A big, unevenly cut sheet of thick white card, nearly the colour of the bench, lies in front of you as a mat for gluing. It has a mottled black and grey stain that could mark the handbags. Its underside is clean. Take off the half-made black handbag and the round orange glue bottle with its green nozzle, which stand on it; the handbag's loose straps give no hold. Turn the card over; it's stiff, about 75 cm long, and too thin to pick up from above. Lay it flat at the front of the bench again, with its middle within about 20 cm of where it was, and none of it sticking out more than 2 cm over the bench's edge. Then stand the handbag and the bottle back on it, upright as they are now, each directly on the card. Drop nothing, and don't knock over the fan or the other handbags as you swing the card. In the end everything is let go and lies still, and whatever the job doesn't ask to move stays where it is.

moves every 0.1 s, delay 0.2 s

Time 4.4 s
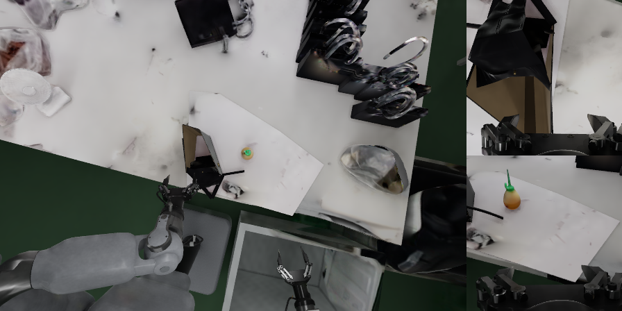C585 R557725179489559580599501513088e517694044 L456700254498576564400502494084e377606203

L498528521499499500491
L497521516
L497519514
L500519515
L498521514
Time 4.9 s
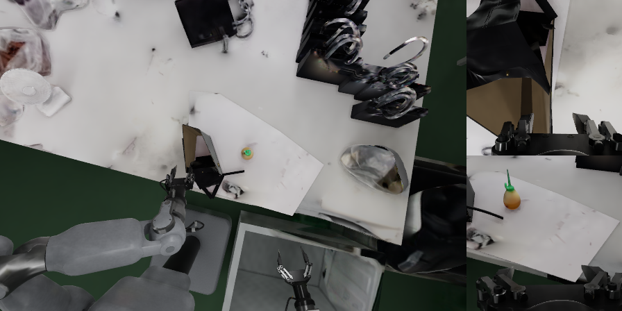C585 R557725179489559580599501513088e517694044 L455709262497577564400502493051e379610208

L498516510
L499512509
L499510508
L499509506500499500500e500512510
L500508504e499512510
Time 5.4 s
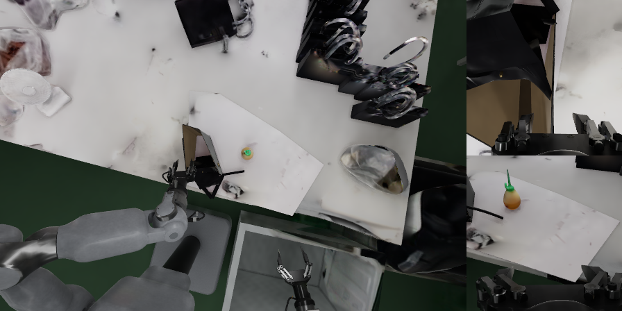C585 R557725179489559580599501513088e517694044 L455716268497577564400502493051e381614211

L501508503
L501506504
L500505504
L499506504
L500505502
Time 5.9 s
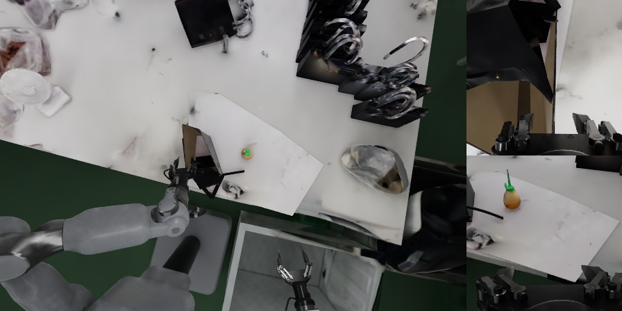C585 R557725179489559580599501513088e517694044 L455719270496576564400502492051e381617215

L500503501e498507505
Le497506505
hold
hold
hold
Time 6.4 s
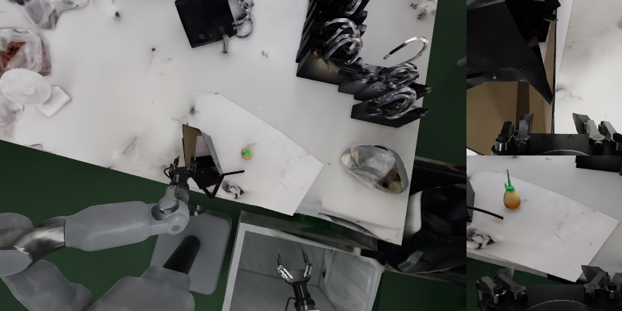C585 R557725179489559580599501513088e517694044 L454720271496576564400502492051e380619216

hold
L500500499500500500460
L500500499500500500460
L500501500500500500460
L500501500500500500479
L499500500500500500493
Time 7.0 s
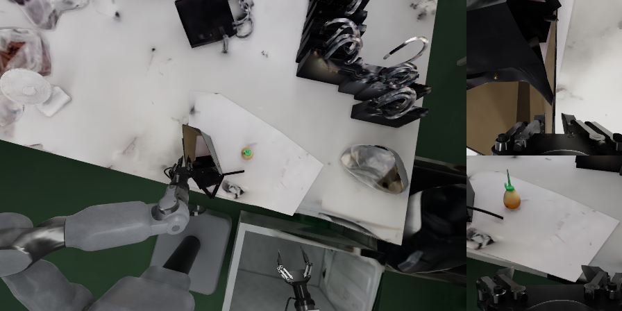C585 R557725179489559580599501513088e517694044 L455720271497576564400502492014e380619216

L499500500500500500495
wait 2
L500489500
L500479500
L502470501
L504467503
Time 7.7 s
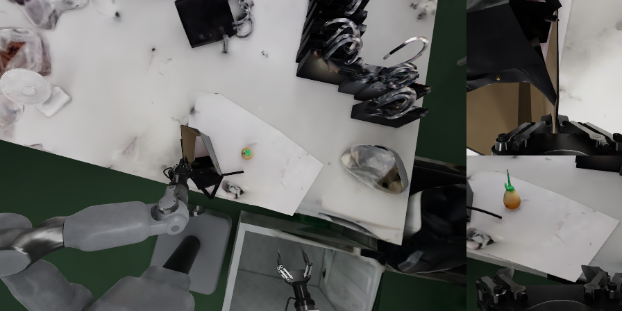C585 R557725179489559580599501513088e517694044 L454719270496577563400501492005e379619216

L504478504
L503489504
L502496502
L502496502
L502496502
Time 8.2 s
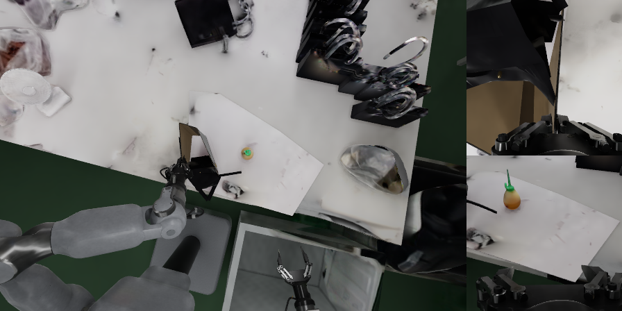C585 R557725179489559580599501513088e517694044 L454711270496577564400501492005e377616213

L502496502
L501497501
L501498501
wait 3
L493500506500501500496
L486500511500502500496
L475501517500503501496
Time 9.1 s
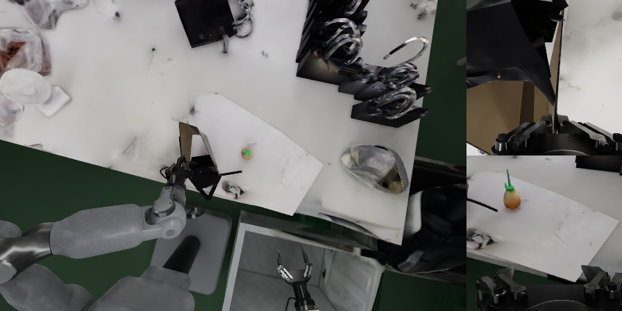C585 R557725179489559580599501513088e517694044 L454710271497577564400502493005e376616213

L471503519500504501496
L469502521500503500496
L469503520499503500496
L470502520499504500496
L470502521500504500496
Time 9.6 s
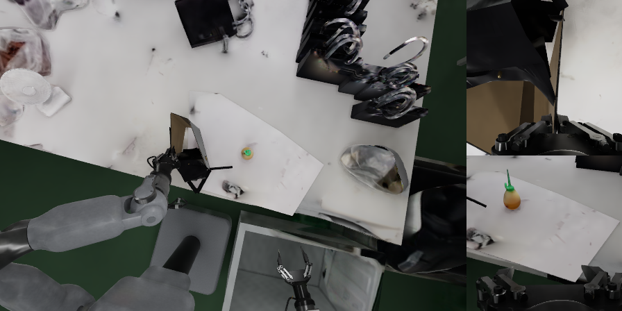C585 R557725179489559580599501513088e517694044 L443710281501576565400502500005e363617212

L470502521500503500496
L470503520499503501496
L470502521499503500496
L470500523500503500496
L469500523500503500496
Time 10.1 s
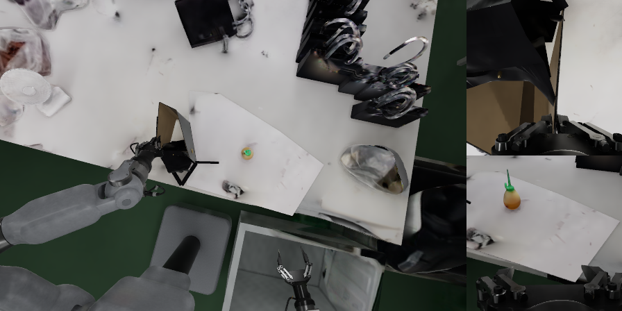C585 R557725179489559580599501513088e517694044 L430710291506577564400501508005e349621209

L470501522500503500496
L470501522500503500496
L470501522500503500496
L470501522500503499496
L470500522500503499496
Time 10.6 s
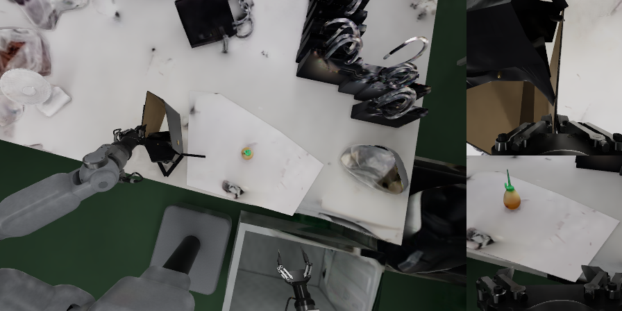C585 R557725179489559580599501513088e517694044 L416710302511577563401501516005e337625205

L469501522500503500496
L470501523500503500496
L470502523499503500496
L470502522499503500496
L469501523500503499496
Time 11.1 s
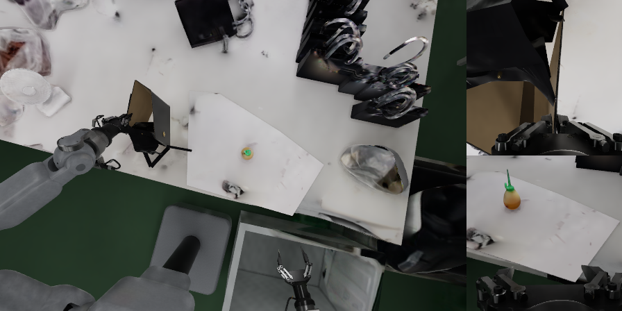C585 R557725179489559580599501513088e517694044 L403710313516577562403501524005e330630203

L470502522500503499496e499498498
L469502522500503500496e503495499
L468500523500503501496
L469499524500502500496
L470501523500503500496
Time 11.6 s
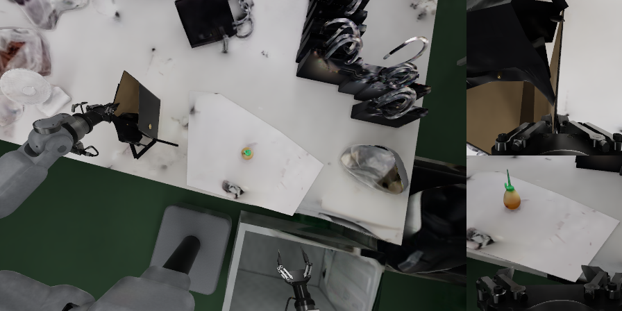C585 R557725179489559580599501513088e517694044 L389711324522577560405501532005e328631202

L469502523500503500496e510496507
L468502523500502499496e514494508
L468501524500503501496
L471501522500503501496
L480503515
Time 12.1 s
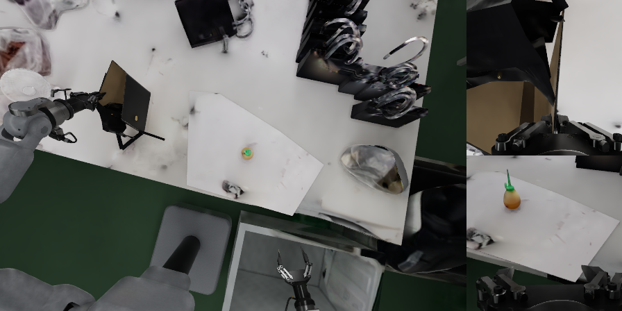C585 R557725179489559580599501513088e517694044 L376711335527577558408502539005e331631205

L488509509
L494514506500501499496e510498507
L495516505e511498507
L493513504
L495509503
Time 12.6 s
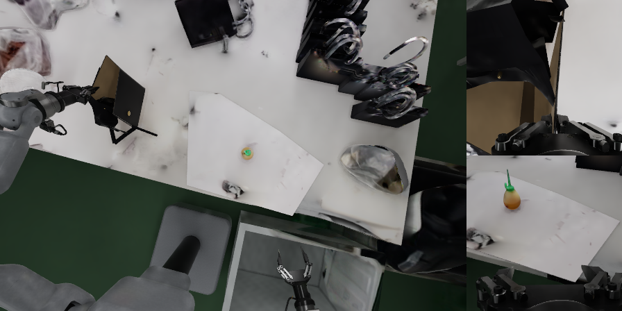C585 R557725179489559580599501513088e517694044 L368714340528577558409502542005e334633209

L500507501
L501507501
L501507501e506497503
L501508500e507496503
L500507500
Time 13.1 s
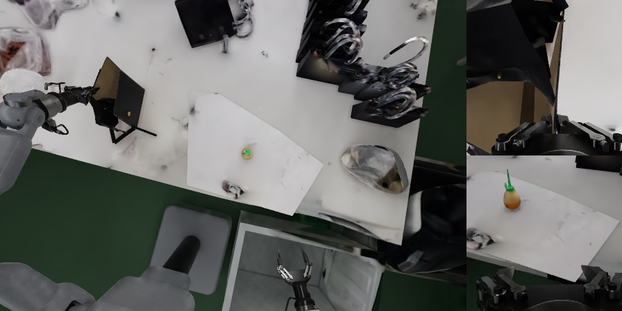C585 R557725179489559580599501513088e517694044 L367718341528577558409502542005e336634210

L500505500
L501504500
L501504499
L501504499
L501504499
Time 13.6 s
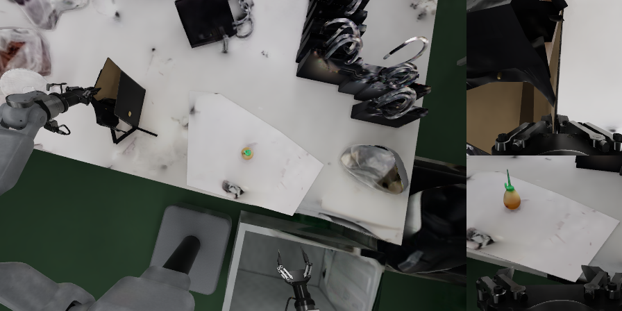C585 R557725179489559580599501513088e517694044 L367720342528576558409502542005e337633211

L501504499
L501503499
L501503499
L501503499
L501503499
L501502499
L501502499
L501502498
L501502498
L501503498500501500540
L501504498500501500540
L499491496499500500540
L496476495500500500540
L497456493501500500540
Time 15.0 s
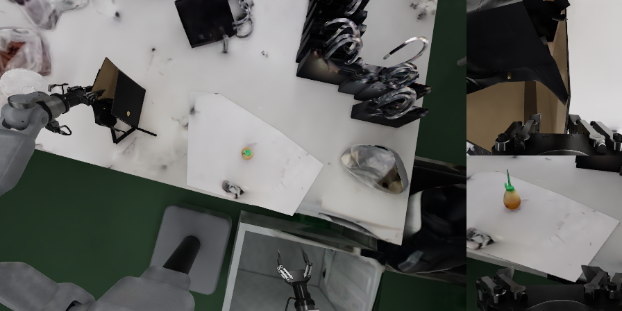C585 R557725179489559580599501513088e517694044 L367721341528577558409502542038e337632210

L499449489501499500531e502471481
L511458487501500500516e506470482
L520473483500500501505
L523485481
L527487482
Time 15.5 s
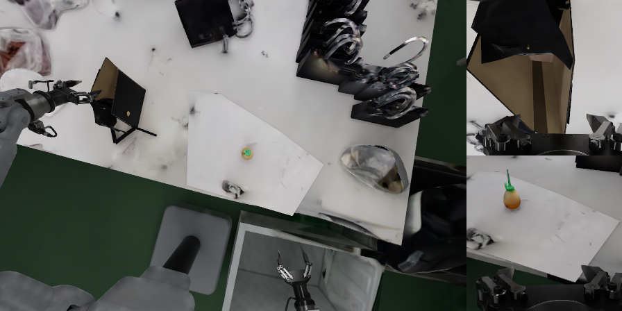C585 R557725179489559580599501513088e517694044 L370703336529576558409502542086e338623204

L528489483e511480489
L527491485e515480490
L516494489
L512496491
L511496493
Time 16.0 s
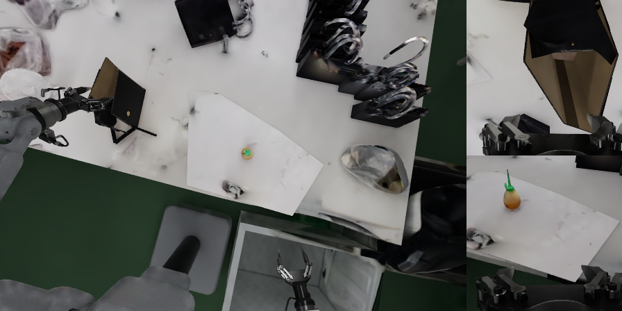C585 R557725179489559580599501513088e517694044 L383698328529577557409503542087e342614199

L511494494e511489495
L509494496e513488495
L505496496
L502498497
L503497497
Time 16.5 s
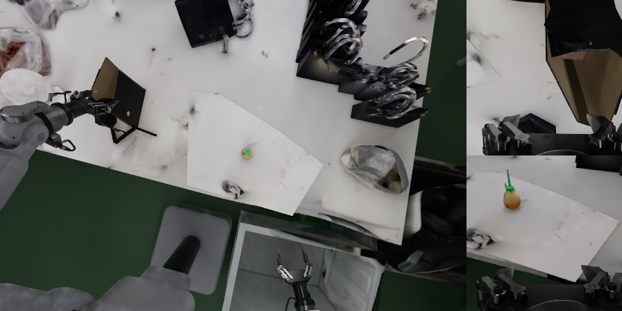C585 R557725179489559580599501513088e517694044 L389696325529577557409502542087e346610197

L504496498e509492497
L504496498e511491497
L501497498
L499498499
L499498501
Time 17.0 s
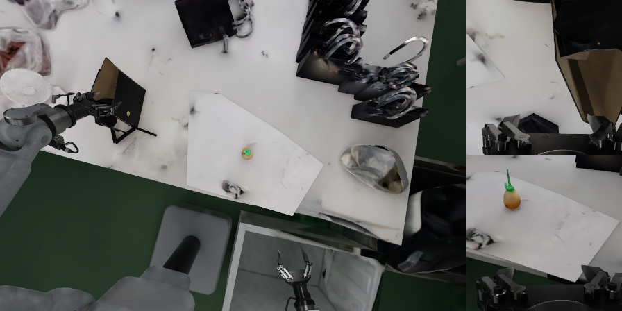C585 R557725179489559580599501513088e517694044 L392696323528577557409502542087e349608196

L498498501
L498497501
L498498501
hold
hold
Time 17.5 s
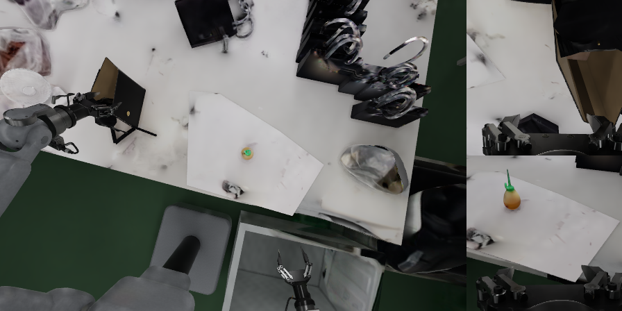C585 R557725179489559580599501513088e517694044 L392696323528577557409502542087e350607196

hold
L508504501501502501500e502502503
L531519500501507504500e509506513
L565541494500515506500e518514527
L599561483499522506500e526523538
L622573469500527505500e531533545
L640579452500530501500e534542547
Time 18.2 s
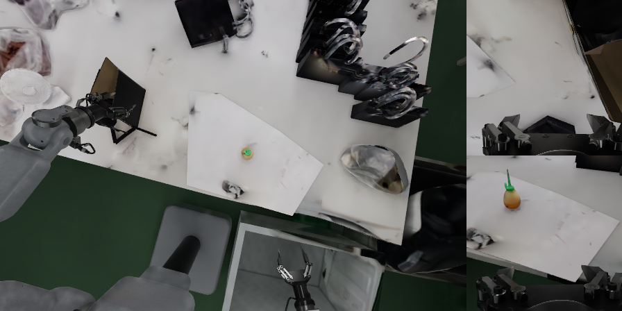C585 R557725179489559580599501513088e517694044 L408705323531577556416495554087e354611202

L590551462498518499500e521529530
L590547451498518497500e521533528
L612545439501523493500e525544531
L588539442497518494500e521534524
L575529441497515493500e517534519
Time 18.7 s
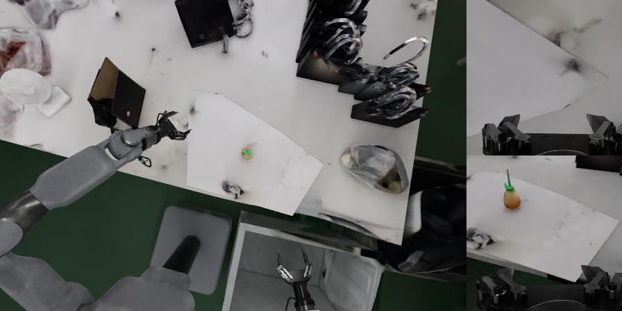C585 R557725179489559580599501513088e517694044 L461732305550576542443492582087e366627219

L581518440500516490500e518539518
L584520426497516489500e520541518
L550510452497509493500e512527510
L521502480498504496500e505512504
L506500495
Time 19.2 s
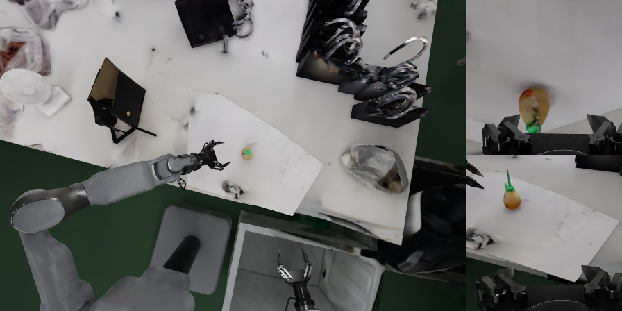C585 R557725179489559580599501513088e517694044 L501745275569568524467500594087e376645229

hold
hold
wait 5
L509508502
L517516504
L524523505
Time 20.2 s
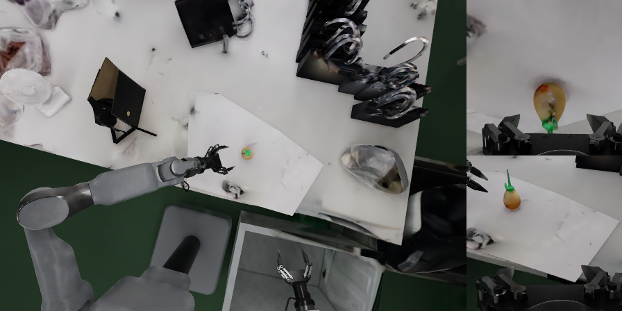C585 R557725179489559580599501513088e517694044 L505745272571567522469502595087e378648230

L525522507
L523519507e518527505
L516513505e509525504
L513510504
L512509503
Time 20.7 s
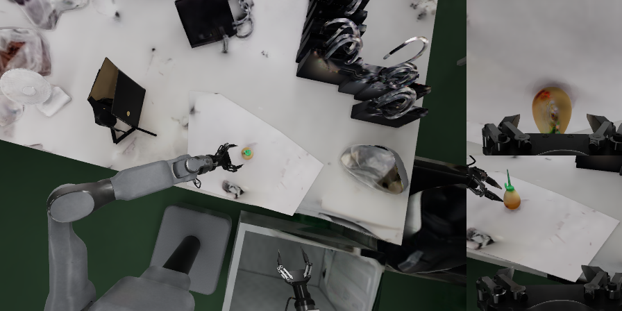C585 R557725179489559580599501513088e517694044 L515755275571567521470502595087e387657232

L511508503
L508507502e503517501
L507505502e500517502
L506504501
L506503502
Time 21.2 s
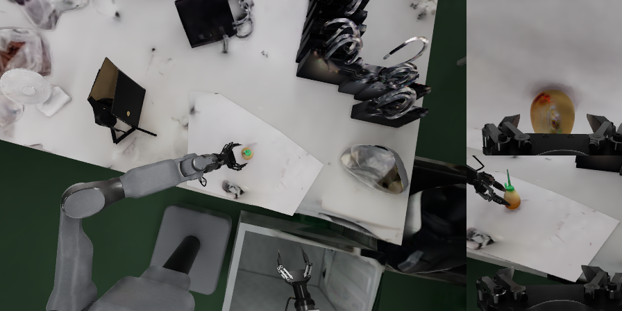C585 R557725179489559580599501513088e517694044 L520759276571567521470502595087e391664233

L506503501
L505503501e500513500
L504502501e498514501
L503501500
hold
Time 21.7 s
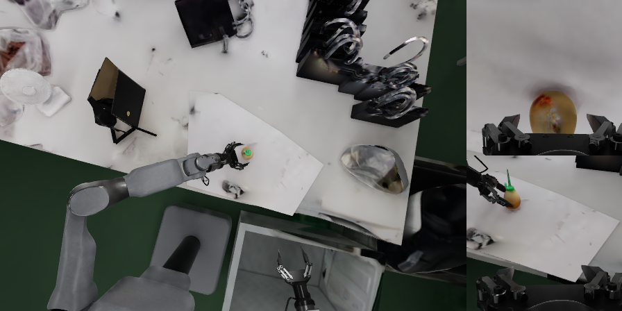C585 R557725179489559580599501513088e517694044 L522761277571567521470502595087e392669233

hold
hold
L500499501500499500460
L500499500500499501460
L500500499500500500468
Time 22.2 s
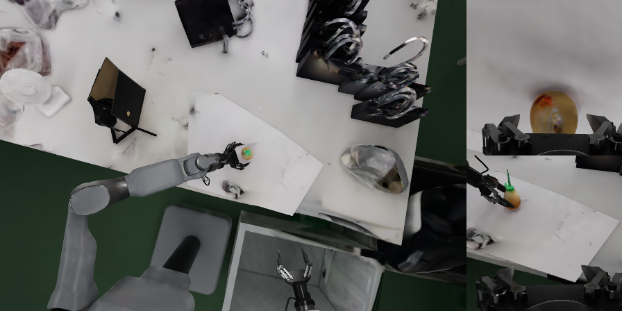C585 R557725179489559580599501513088e517694044 L523762277571567522469502595082e391671233

L501500499500500500486
L501500499500500500486
L500500500500500500486
L500488500
L500477500
L501468502
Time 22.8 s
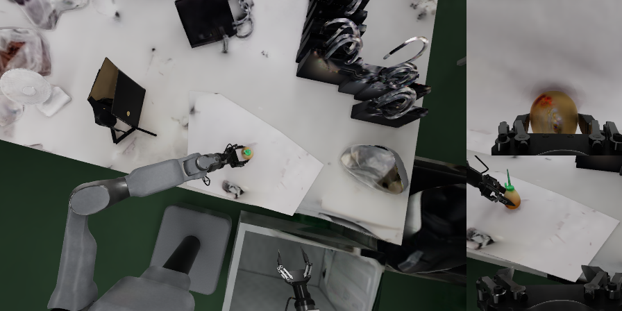C585 R557725179489559580599501513088e517694044 L522761277571567522469502595060e391670233

L501467502
L501480501e493497500
L502491501e495503501
hold
hold
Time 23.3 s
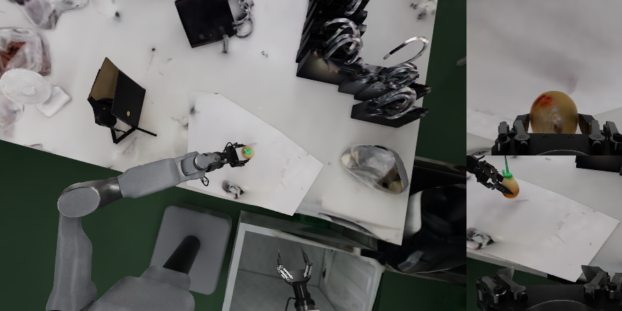C585 R557725179489559580599501513088e517694044 L522750277571567522469502595060e389665233

hold
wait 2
L496499502e497500500
L486499508e488499501
L471499516500499500490e476499501
L455499523500498500490e464499500
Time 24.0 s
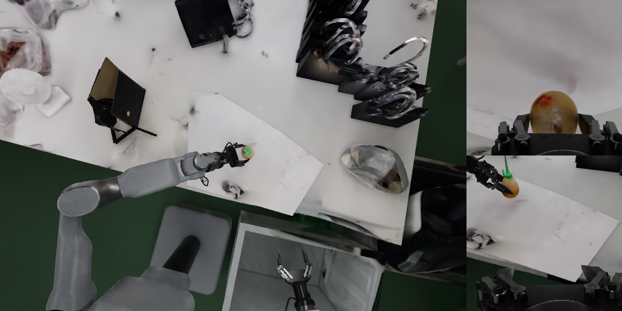C585 R557725179489559580599501513088e517694044 L521750277571567522469502595060e386666233

L442498526500497500490e453498498
L431497527500496500490e444498494
L421497525500496500490e437499489
L414497520500497500490e432499482
L409497515500496500490e429500475
